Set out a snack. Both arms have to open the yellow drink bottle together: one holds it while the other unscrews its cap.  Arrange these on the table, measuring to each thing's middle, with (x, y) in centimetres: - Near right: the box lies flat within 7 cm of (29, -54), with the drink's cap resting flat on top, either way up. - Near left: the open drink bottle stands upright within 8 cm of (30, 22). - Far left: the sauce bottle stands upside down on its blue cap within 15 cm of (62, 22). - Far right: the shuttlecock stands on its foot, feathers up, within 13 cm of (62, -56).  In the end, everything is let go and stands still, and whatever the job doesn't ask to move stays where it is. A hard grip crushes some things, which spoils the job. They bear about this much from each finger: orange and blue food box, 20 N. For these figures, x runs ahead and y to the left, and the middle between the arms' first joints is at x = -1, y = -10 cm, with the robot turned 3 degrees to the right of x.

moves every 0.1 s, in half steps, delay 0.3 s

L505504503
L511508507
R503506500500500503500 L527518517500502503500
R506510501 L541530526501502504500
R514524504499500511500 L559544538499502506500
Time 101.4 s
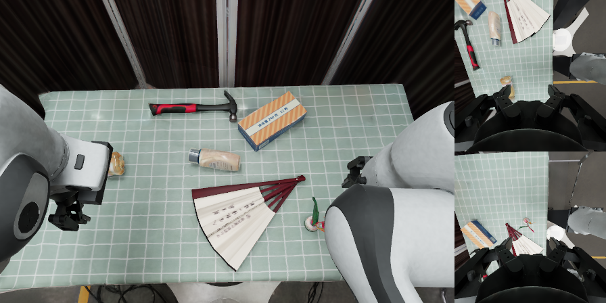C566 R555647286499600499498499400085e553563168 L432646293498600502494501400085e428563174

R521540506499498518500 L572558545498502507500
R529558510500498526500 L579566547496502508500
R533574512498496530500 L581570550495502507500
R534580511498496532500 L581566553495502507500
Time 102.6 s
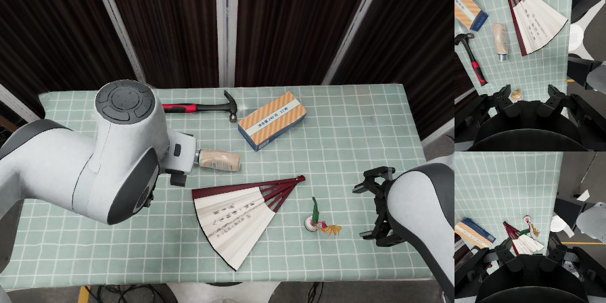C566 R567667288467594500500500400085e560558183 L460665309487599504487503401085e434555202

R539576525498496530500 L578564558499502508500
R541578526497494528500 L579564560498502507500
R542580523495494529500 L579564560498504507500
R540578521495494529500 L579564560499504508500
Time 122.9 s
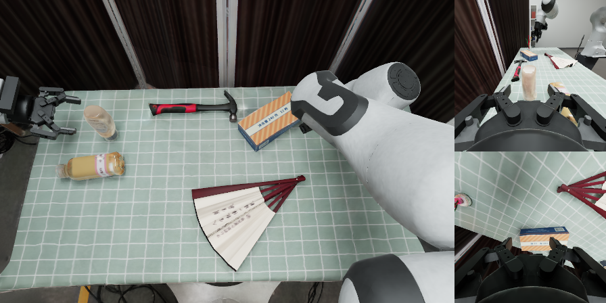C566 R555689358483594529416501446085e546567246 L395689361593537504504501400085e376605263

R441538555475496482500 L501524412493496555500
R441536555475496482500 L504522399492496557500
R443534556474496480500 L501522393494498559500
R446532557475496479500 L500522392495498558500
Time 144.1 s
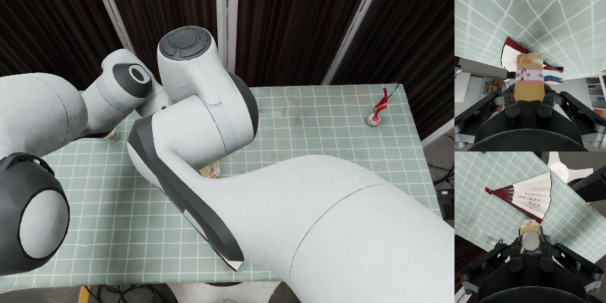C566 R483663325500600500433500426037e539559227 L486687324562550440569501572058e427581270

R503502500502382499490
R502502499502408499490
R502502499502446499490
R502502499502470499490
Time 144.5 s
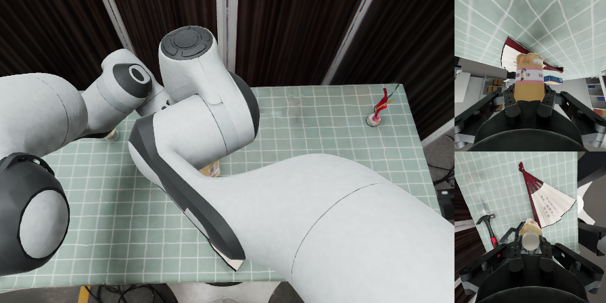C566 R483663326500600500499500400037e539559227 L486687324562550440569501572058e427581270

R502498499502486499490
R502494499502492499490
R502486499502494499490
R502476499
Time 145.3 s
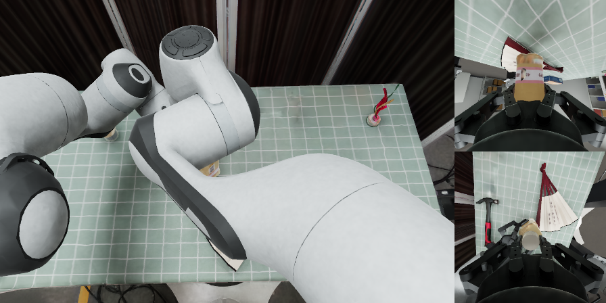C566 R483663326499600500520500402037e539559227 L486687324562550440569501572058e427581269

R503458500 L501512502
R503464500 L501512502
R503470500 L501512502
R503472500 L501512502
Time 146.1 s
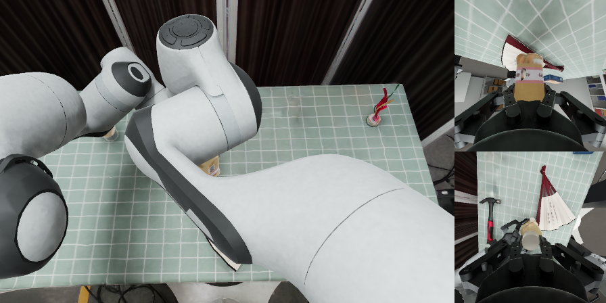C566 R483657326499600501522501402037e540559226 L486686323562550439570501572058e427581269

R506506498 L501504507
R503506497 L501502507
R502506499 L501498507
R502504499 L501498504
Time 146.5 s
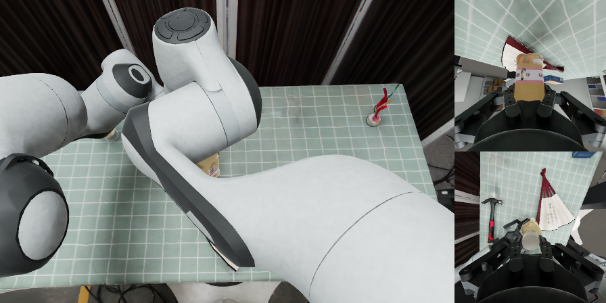C566 R483655326500600501522501403037e541558225 L485687323562550440569501572058e427581269

R502504499 L501498504
R502504499 L501498504
L501498504
hold
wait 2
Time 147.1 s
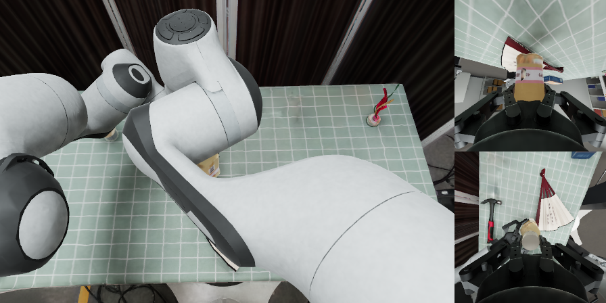C566 R484656325500600500522500403037e541558225 L485687324562550440569500572058e427581269

hold
hold
hold
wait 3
R509498498500504500490 L491496492500498500490
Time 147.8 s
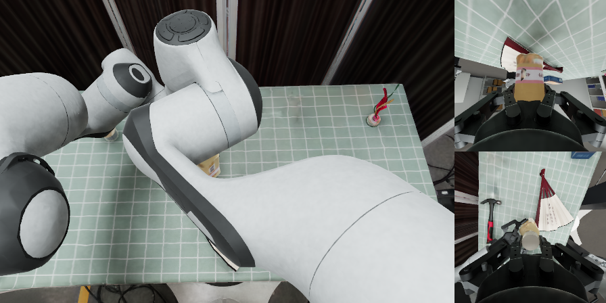C566 R484656325500600500522500403037e541558225 L486687324562550440569500572058e427582270

R519494495500506500490 L482494487500496500490
R547492485500516500490 L457490473500488500490
R571488474500524500490 L433486459500480500490
R563488473500522500490 L439486456501482502490
R568494466500528500490 L428482445503480503490
R572500462500530500490 L424480441504476505490
R575506463500534500490 L423480436505474506490
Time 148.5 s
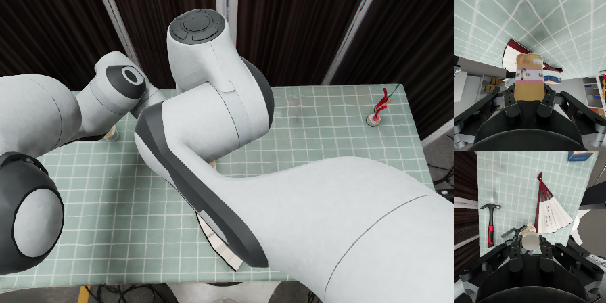C566 R490656325500600500518500402037e543558224 L482687323565549442566501575058e425580269

R582516462501534502490 L416484431507472505490
R587522461501536502490 L414486428507472505490
R584524461503536500490 L417488428505472506490
R585526459503536500490 L417490428505472506490
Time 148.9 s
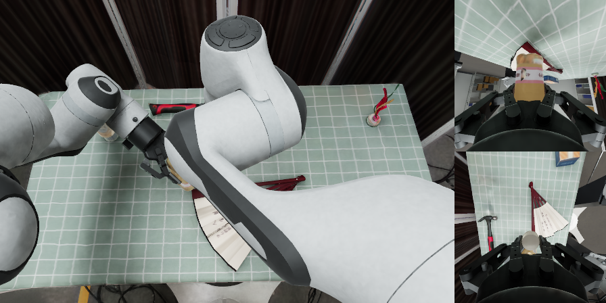C566 R502656321500600499504499400037e550556218 L470686317572548449557501582058e421574262

R583526459503538500490 L417490428506470508490
R581526460501536502490 L419490432506472508490
R582526462501536502490 L418490430505470506490
R585526462501536502490 L419490429505470506490
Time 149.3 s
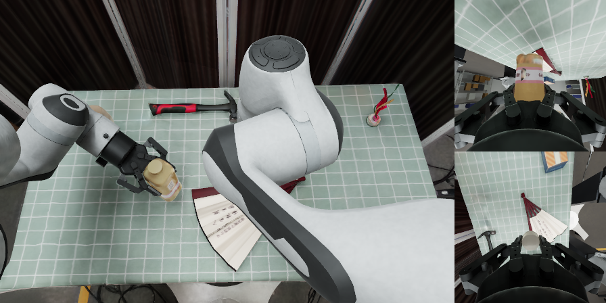C566 R514660317501600500491500400037e554555213 L459686311576548457548501588058e419569255

R584526463503536500490 L422490432505470506490
R584526463503538500490 L422492432505472506490
R582526462503538500490 L423492433505472506490
R579524464501538502490 L426494434505472506490
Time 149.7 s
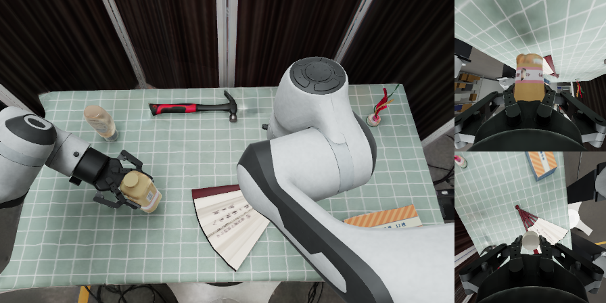C566 R527665312500600499476499403037e558555208 L446685304581549467537502593058e417565247

R582524465501536502490 L425500432505472506490
R583524466503538500490 L425506432505472506490
R582524468503536500490 L426510431503474507490
R580524466503538500490 L430516433503476507490
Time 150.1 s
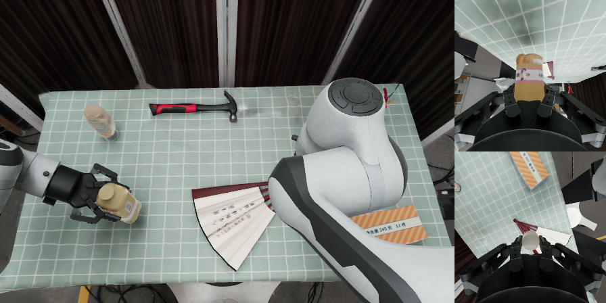C566 R541670307500600499459499409037e562555203 L433686297584550480522502598058e414562240

R582526465501538502490 L436522433503478507490
R582524468503538500490 L441526437503480507490
R583524469502536499490 L454532442501484507490
R585524468502538499490 L463538448501488507490
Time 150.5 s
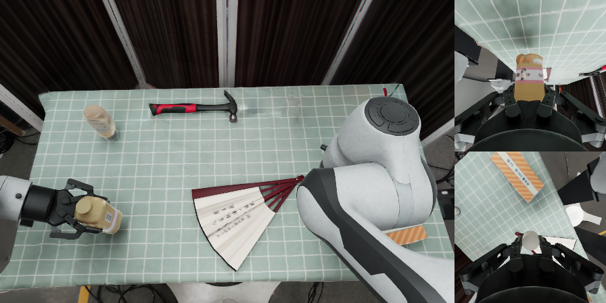C566 R553674303500600499447500415037e563555200 L423688291586550491510501600058e412561237

R580524469503536500490 L471542454499492506490
R583526469503538500490 L483544463498496504490
R583526469503538500490 L491546469
R583526469500538500490 L494546474
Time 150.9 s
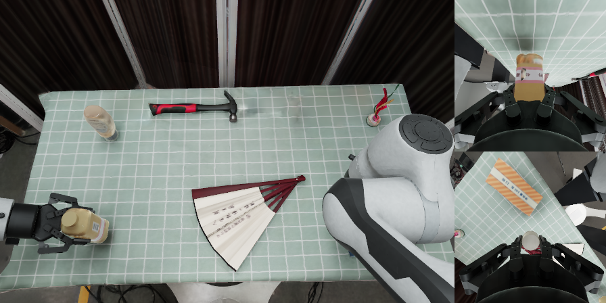C566 R567679298500600499434500425037e564555197 L414692286585552501499500600058e409562236

R584526471500538500490 L498540478
R585530472500538500490 L497532484
R585532475500538497490 L496526488
R588540475499538498490 L497520493
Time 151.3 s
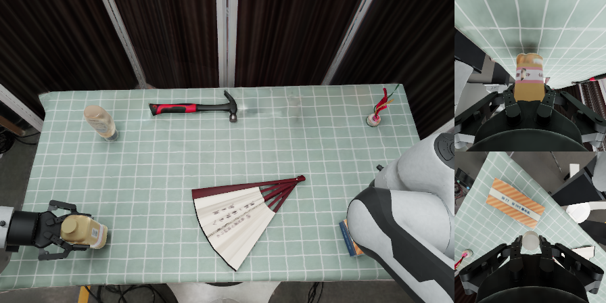C566 R578683294500600500424500435037e564556196 L413697284585552501499500600058e407563238

R589548477497536497490 L497516493
R575544481496532498490 L498512494
R563554485495526497490 L498510494
R552562491495524497490 L498510494
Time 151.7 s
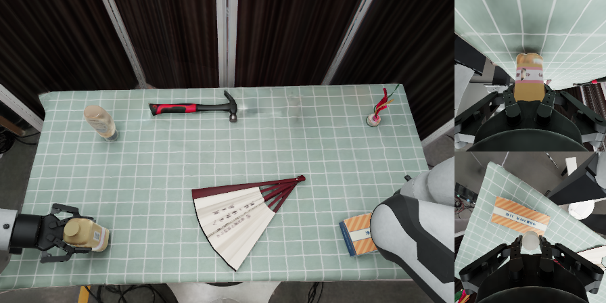C566 R592687289499600502414500449037e565556197 L413700283585552500499501600058e405564240

R536566497496518498490 L497510493
R523570500496514498490 L497510493
R514560502497510500490 L497508493501498502527
R508548504497506500490 L497504493501498502527
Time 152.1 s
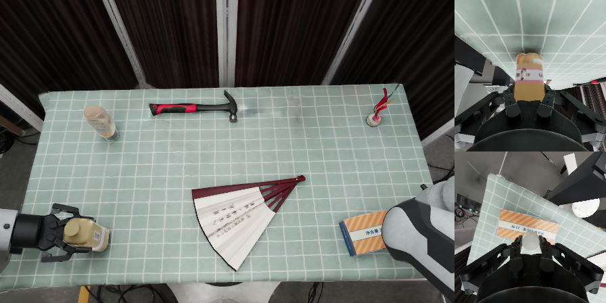C566 R599693287500600502410500456037e565555203 L413700283585552500499501600058e405565240

R505534506 L499500493501498502527
R505522509 L501500494500500500522
R505514509 L503500495500500500510
R505508509 L503500495
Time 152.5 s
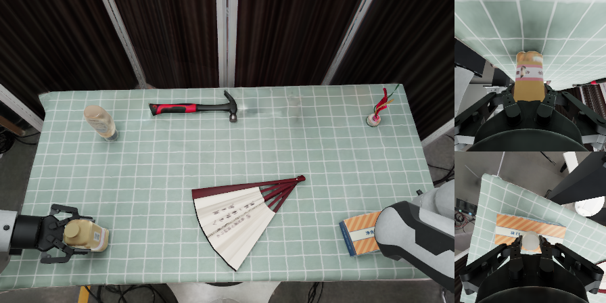C566 R600700286501600501409501459037e565556212 L412701283585553501499500600069e405565241

R506506508 L499494493
R506506508 L495488494
R506506508498504501540 L481474492
R506502508497502500540 L469460494
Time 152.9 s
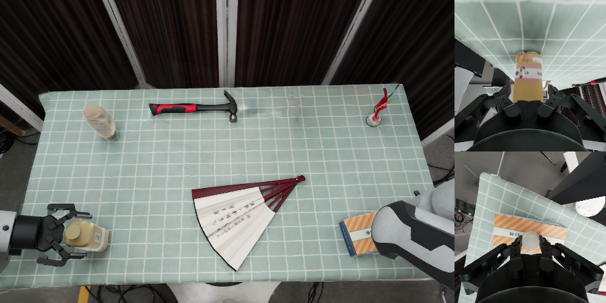C566 R600702286501600501409501460037e565556214 L412701283585553502498500600085e405565240

R505502506497500500540 L452440495
R504500505499500498539 L440426492
R501500502497500500528 L433416490
R500498500500500500516 L429414488495502504500
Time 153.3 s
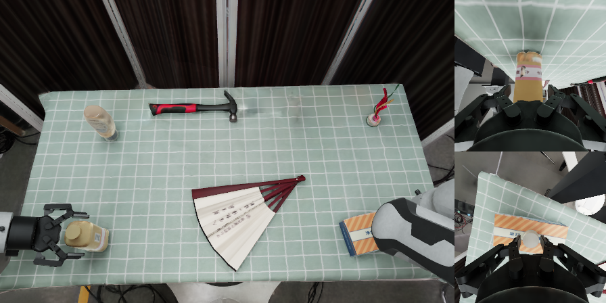C566 R601702287500600501408500461057e565556215 L409699283585552503497499600085e405564239

R499492498500500500505 L436420487494502505500
R499484498 L443430487493502503500
R499468498 L457446485493504503500
R497450497 L470460485493504503500
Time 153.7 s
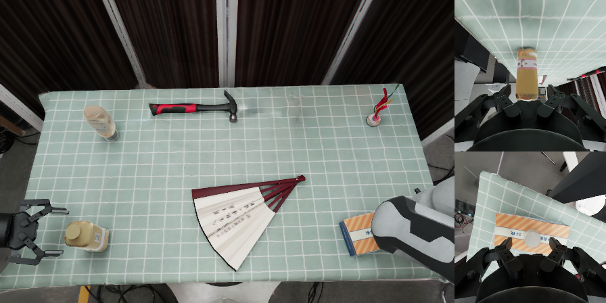C566 R601702287500600500408501461085e565556216 L400688283586552504497497600085e405563235

R496432495 L483476485493504503500
R495420494 L490484485490504503500
R495420491 L495488484490504503500
R497434490 L496490483490504503500
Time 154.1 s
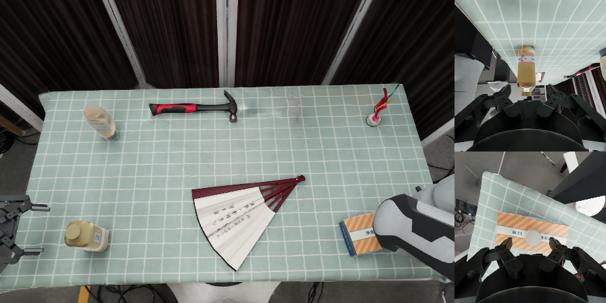C566 R601700288501600499409500459085e565556213 L395682284585552505497496600085e406561232

R497444487 L495490484491504502500
R499454486 L495490484493504503500
R499460486497506497500 L496490488493502503500
R500462487499506496500 L497492493
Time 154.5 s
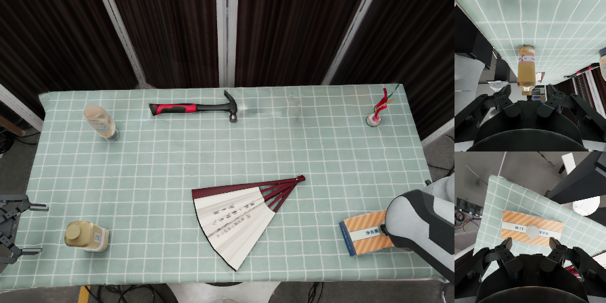C566 R601692289499600501409499459085e565555205 L395682283585552504497497600085e406561232

R500462487499504496500 L499492496
R502468486 L502496499
R502466486
R503466485499504496500 L504504499
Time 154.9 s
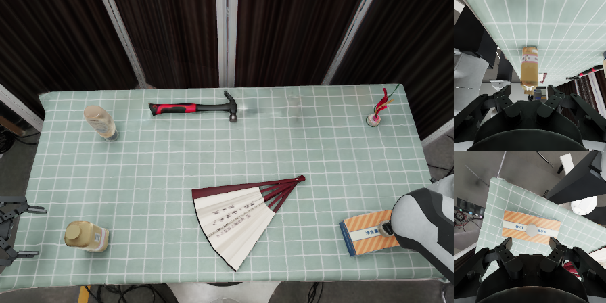C566 R601689288498600500409499459085e565555202 L394681282585553501498500600085e406561231

R503468485499506496500 L504504499
R503472485499506496500 L504504499
R503476485499506496500 L504504499
R503480485499504496500 L504504499
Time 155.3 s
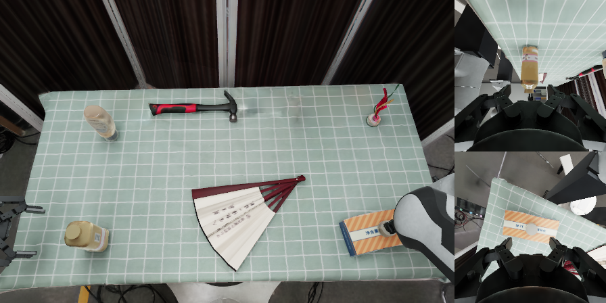C566 R601686289498600500409498459085e565555200 L393680282585553501498500600085e406561231

R503482485499504496500 L502504499
R503482485501504494500 L500504500
R501484489
R498488491
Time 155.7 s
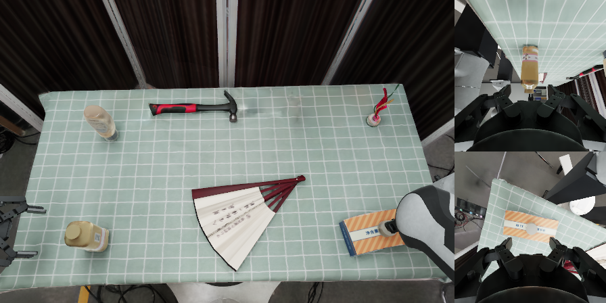C566 R601686288498600500409498459085e565555199 L394680281585553501499501600085e407561231

R494496492
R494502492
R495506497
R497506500
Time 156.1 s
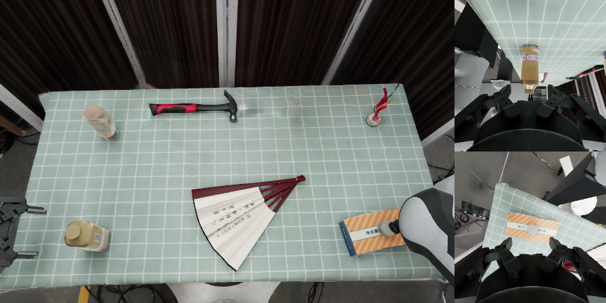C566 R602683287500600500408501461085e564556196 L394680281585553501498501600085e406561231

R501504502
R504502505
R504502505
R504502505
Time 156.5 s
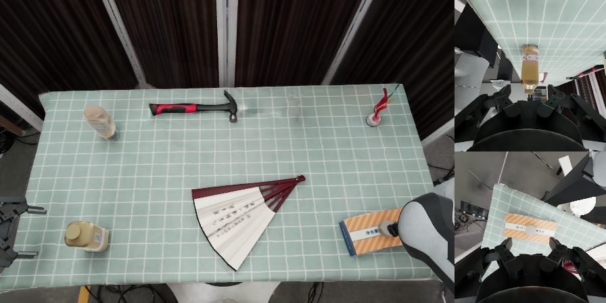C566 R601683286500600500408500461085e564556194 L394680281585553501498501600085e406561231

R504502505
R504502505
R504502505
R504502505
R503502503
R503502503
R501504502
R501504502
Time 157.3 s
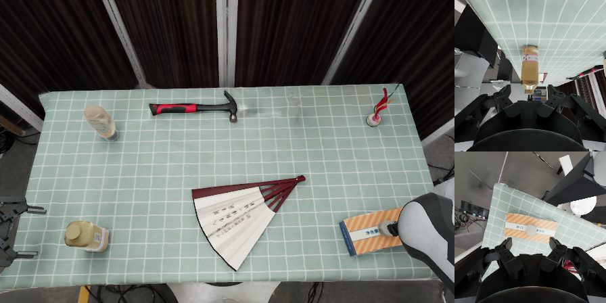C566 R601683287500600501408500461085e564556194 L394681281585553501498501600085e406561231

R501504502
hold
hold
hold
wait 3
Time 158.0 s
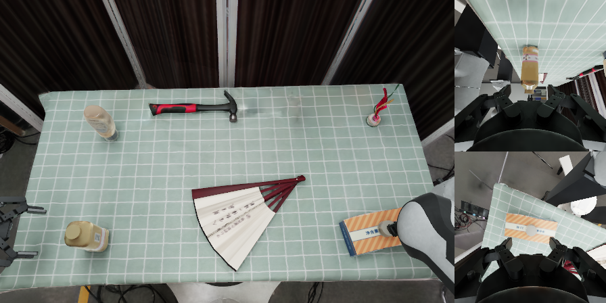C566 R601684286500600500408500461085e564556195 L394681281585553501498501600085e406561231

hold
hold
hold
hold
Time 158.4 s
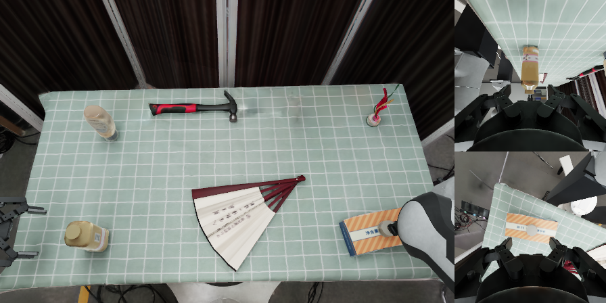C566 R601684287501600501408501461085e564556195 L394681281585553501498501600085e406561231

done
